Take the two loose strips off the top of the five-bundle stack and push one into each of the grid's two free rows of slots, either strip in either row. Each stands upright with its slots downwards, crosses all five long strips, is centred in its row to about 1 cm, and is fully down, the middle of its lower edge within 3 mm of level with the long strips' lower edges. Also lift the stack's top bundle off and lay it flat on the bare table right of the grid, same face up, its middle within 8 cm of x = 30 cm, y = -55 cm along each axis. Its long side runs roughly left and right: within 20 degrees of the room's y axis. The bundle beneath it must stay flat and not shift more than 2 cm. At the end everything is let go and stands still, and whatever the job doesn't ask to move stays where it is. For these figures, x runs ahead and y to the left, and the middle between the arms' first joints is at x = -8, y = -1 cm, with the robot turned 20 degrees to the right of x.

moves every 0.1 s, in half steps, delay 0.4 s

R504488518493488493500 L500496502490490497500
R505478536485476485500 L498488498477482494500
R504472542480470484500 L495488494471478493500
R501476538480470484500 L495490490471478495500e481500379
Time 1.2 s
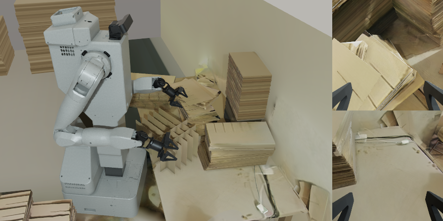C534 R516790569591540490489500401089e359774591 L530785694578562492459541418089e384778714

R504476540480470484493 L495490492471478495500e486496385
R504476542480470484494 L497484492469476493500e489492395
R504476542480472484494 L498482496469474491500
R504474540480472482500 L497484494473478490500
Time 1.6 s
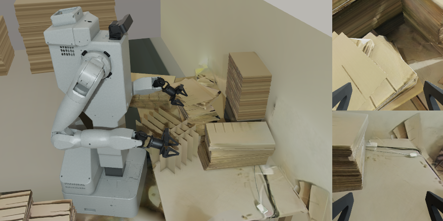C534 R518785576596529501504492400089e357773583 L531783696581558495472531409089e382779702

R506472542482470482500 L496488496473478492500e493488442
R504482524489482491500e513498461 L495492494484486495500e490496495
R506482524487482491500 L496490498486488497500
R502488518491488493495e510498477 L496492500492492497500e495498507
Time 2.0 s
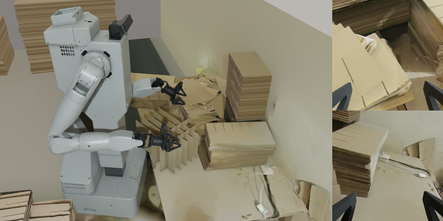C534 R519779585597519518522477405081e357772572 L531781696585553497488514402089e381778683

R502482526489482489495 L498488498484486495500e495494484
R503490516491488493500e510498477 L497492490488494497500e494498505
R503494508496494496500e507498485 L498494496e494502521
R504486518491488493500 L498492498490492497500
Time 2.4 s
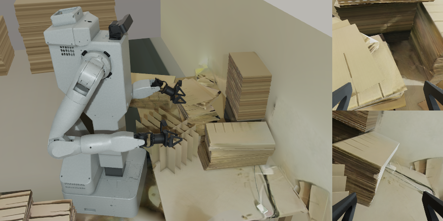C534 R520776591594513530533467412080e360771564 L531780698587550501501502400089e380777677

R500490520493488493500e510498479 L498494500492494497500e493498507
R504482526489482489500 L497490494484488495500e495494486
R503488514491488493500e514500479 L497492494490492497500e493498507
R503494506494494497500e509500487 L497494494e492502523
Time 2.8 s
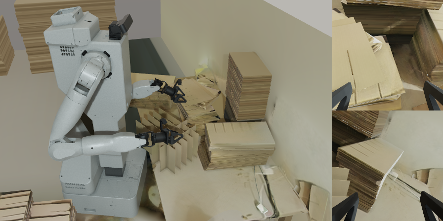C534 R520773594593510537537461416076e362771559 L531779698587548503506494400089e379776676

R502486518491488493500 L496492496490492497500
R500490518493488493495e514498481 L498490498490494497500e493498509
R504482526489480489495 L498488496484486495500e495496488
R503488516491488493500e518500478 L498490498490492495500e493500511
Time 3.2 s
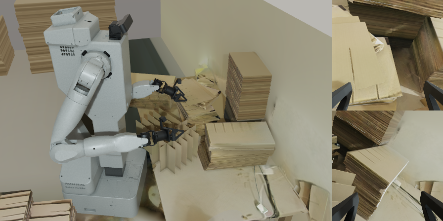C534 R521771598589507545542454422076e365770554 L531778698588547505514486402089e379776676

R506482524487482489500 L498490498486488495500
R502486518491488491500e518500482 L496494496490492497500e494498505
R502484526489482489500 L497490494484486495500e493496495
R503488516493488493500e520500482 L499490494490494495500e493500517
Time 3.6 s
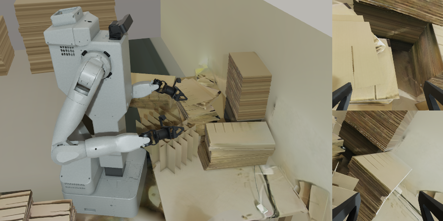C534 R521769602585505552547448429071e368770551 L531777699589546508520478405089e379776677

R504482524487482489500 L498490500486488495500
R502486518491488491495e522498482 L496494498490492497500e493500511
R504482526489482489495 L496494498483486493500e493498507
R503488516491488493500e523500486 L500494496490494495500e492502527
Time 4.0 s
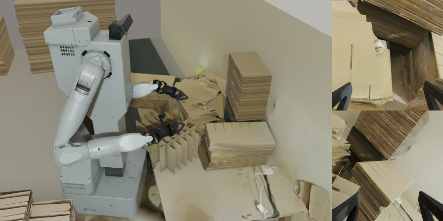C534 R522766606580503561550440437071e372770547 L531776698589544510526468409089e378776676

R504484524487482489500 L496496500486490495500
R505476534484476483500 L498496500477484492500
R506472542480470482500 L498498500471480491500e493496491
R510476519489484487494e542498478 L495500494482488496500e491502529
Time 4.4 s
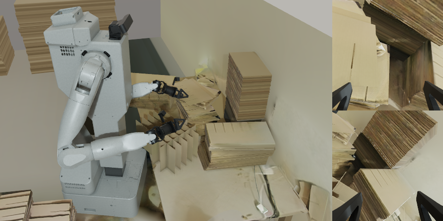C534 R522763611573502568552433447067e378770543 L531775699590542513532458415089e378776676

R510478519489484487494 L498500496487494493500
R501484534485476485500 L496504504479488490500
R504478544480470484500 L496508498471482491495e490496499
R513466537482472480500 L497508490469484489495e489498515
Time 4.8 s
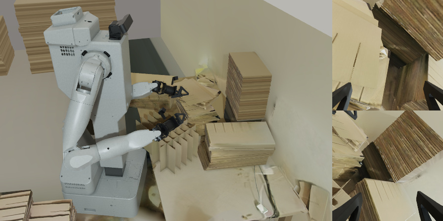C534 R523759617561502579552423462065e387770538 L531774700590539518539444427089e377775672

R513468535480472478495 L498506498475486488495
R510476539480472480495 L495508510475482490500
R510478539482472482495 L496508496471482491500e492498503
R511476537482472482500 L499506490469484487500e492502523
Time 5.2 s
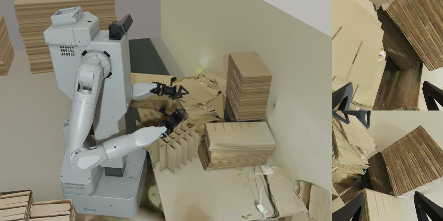C534 R523756625547505588549416479061e398770535 L532774701591536520541430441085e376775673

R510482519489486487500e550494500 L497506494485494493500e492506543
R510482521489486487500 L495508507486490495500
R501492534485476485500 L496506502477486492500
R506484544482470482494 L498504498471484489495e497500512
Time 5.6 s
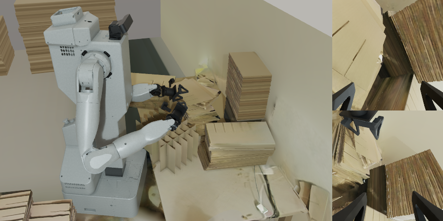C534 R524751633529512595540408499055e413769533 L532775702591532526540417461082e376774673

R516470539484472479494 L497506494471484489495e496504526
R515472537482472478494 L500504500477486488495
R512478541482472480500e592466500 L498506504475482488500
R510476543484472481500e592460500 L498508496469482489500e501502506
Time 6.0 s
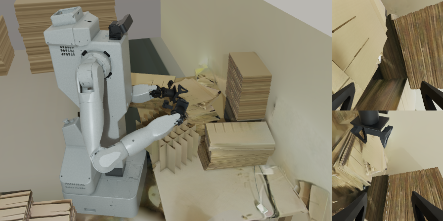C534 R524750640516520597530406514053e425767534 L531777704591530530538410478081e375774675

R512478539482470480500 L499506492469484489500e500506526
R516476539480470478495e597454509 L502500498487494493500
R516470543482470478495e598448513 L501496506
R512474539482472480494e591446512 L499496494e498508562
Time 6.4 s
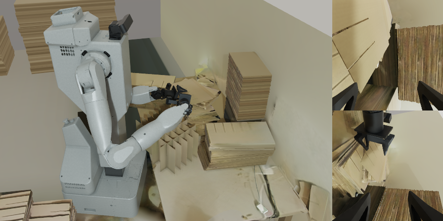C534 R525747648500530595513405530046e441763535 L531778706589529536531405500074e375775675

R511476535484474481500e581450513 L499496492e500510584
R511478529487480485500 L501496494e500510590
R509482515493490491500 L500496502
R507488507495492492500e543434470 L498498496
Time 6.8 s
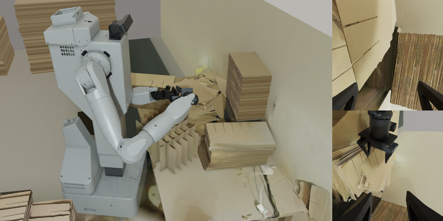C534 R527744655486542590495409542041e457755537 L531779706588529538527404511074e375775680

R506498503493492493500e545424464 L499502488e503504558
R510500505489490491500e551414469 L499502494e506504572
R515482507493490489500e554410477 L501498506
R515480509493490489500e553408481 L499498512
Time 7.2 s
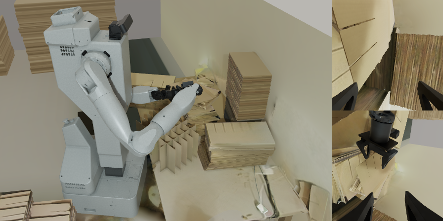C534 R527741662479549585482413546039e470745537 L531779706588528538527404510074e375777690

R513484507491492489500e547414486 L497502494
R510490503493494493500e530444493 L499504490e502500526
R508490499 Le502500526
R508494497
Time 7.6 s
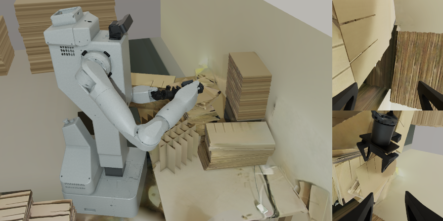C534 R527741664475553581476415547039e478732533 L531779706588528537527404510074e376777697

R500504498
R498506498
R498506498
R498504498
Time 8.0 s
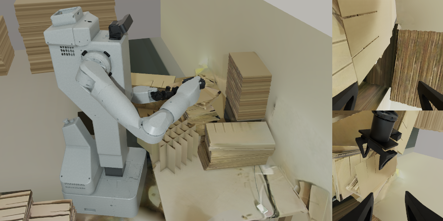C534 R529739665475556579471418549039e483722531 L531779704588529537527404510074e376777698

hold
hold
hold
hold
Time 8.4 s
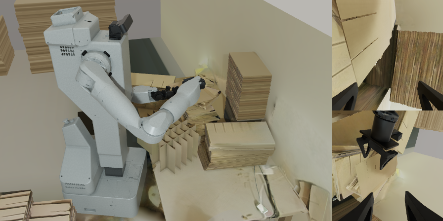C534 R529739664475556579471418549039e483722531 L531779704588529537527404511074e376777699

L506522499
L512546499
L520548502
L527536506
L535512511
L539500515
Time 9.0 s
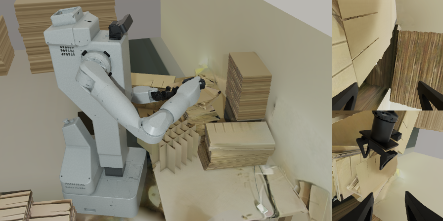C534 R529739664475556579471418549039e483722531 L532781704588529537526404511074e377777699

L537500513
L531502509
L525506508e524506516
L514502503e513504515
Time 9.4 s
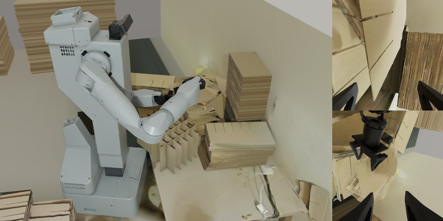C534 R529739664475556579471418549039e483722531 L537788706588530538528405511074e381779699

L506498501
L496492498505500490471
L490486497510500477471
L486486495512500473460
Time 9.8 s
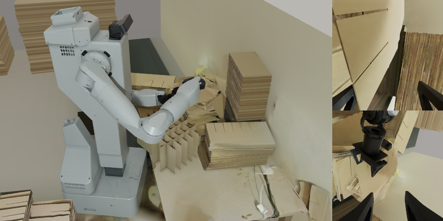C534 R529739664475556579471418549039e483722531 L542788708588529537527404512074e386781700

L477502494508500479475
L485504493505500490469
L494504497502500498483
hold
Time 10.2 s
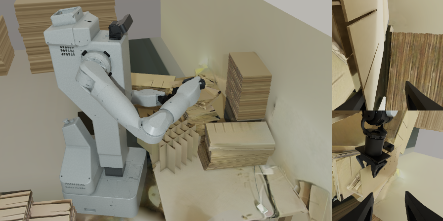C534 R529739664475556579471418549039e483722531 L543783709591515538514401506037e386780701

hold
hold
hold
hold
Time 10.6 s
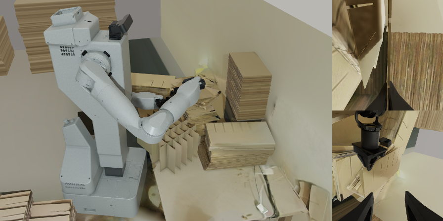C534 R529739664475556579471418549039e483722531 L540785708592509539509400503002e382779700

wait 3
L479476490497516492499
L458452482495528486499
L440450481497534484499
L437466488499534486499
L440482483497534486499
L442494481497536486499
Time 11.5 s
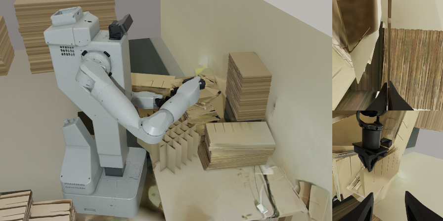C534 R529739664475556579471418549039e483722531 L539780705594505533504400505002e380778701

L442498479497536486499
L442502483497534486499e454462546
L444504481495534486499e462464542
L444506483495534486499
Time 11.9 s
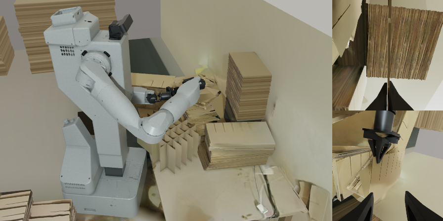C534 R529739664475556579471418549039e483722531 L528773701599493509493401508002e366771713

L444506481495534486499
L442508481497534488499
L444506481497534486499
L444504481497536486499
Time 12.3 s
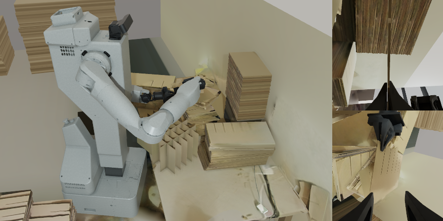C534 R529739664475556579471418549039e483722531 L517770698597480485482403514002e358764723

L446506483497536486499
L446504481497534486499e504480542
L446502481497534486499e507484535
L444502481497534486499
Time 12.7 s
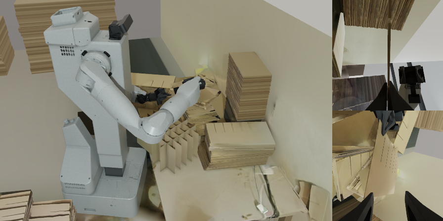C534 R529739664475556579471418549039e483722531 L505770693588468464475406523002e355758734

L444504481497534484499
L446504483499536484499
L471504493499520492499
L477502492499518494499
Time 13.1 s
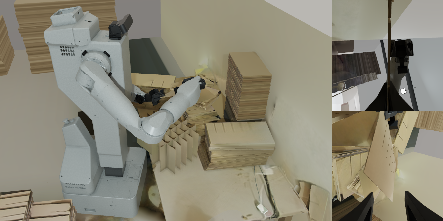C534 R529739664475556579471418549039e483722531 L494770689572457446470410532002e357754743

L469498489497520490499
L469498487497522490499
L486500495500514496499
L490502497500510496499
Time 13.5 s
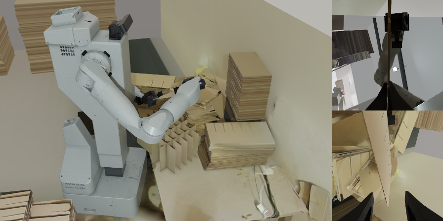C534 R529739664475556579471418549039e483722531 L485771687556451434470413539002e360751751

L486500495499510494499
L486500495500512496499
L486500495500512496499
L488500497500510496499
